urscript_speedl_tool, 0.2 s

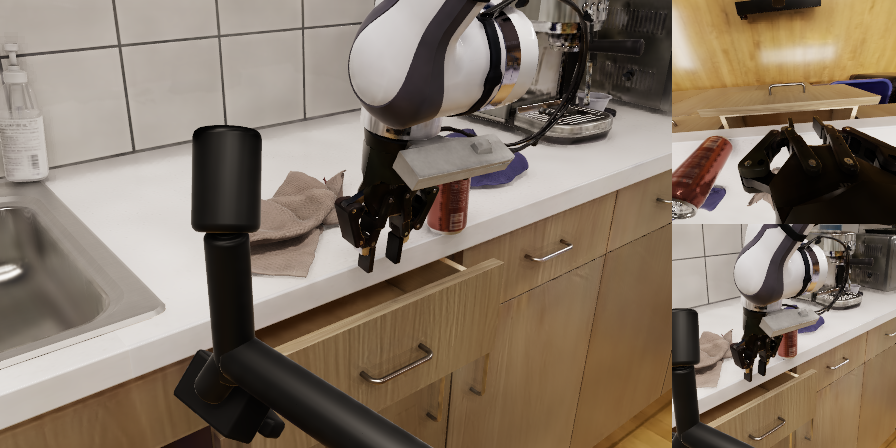R 53 353 702, -9 99 10, -81 -2 -58, 38. Camera 568, 0 40 92, 100 0 0

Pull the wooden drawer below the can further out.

speedl(in_tool([-0.011, -0.021, 0.020, 0.01, 0.00, -0.01]), a=5)
rq_move(142)
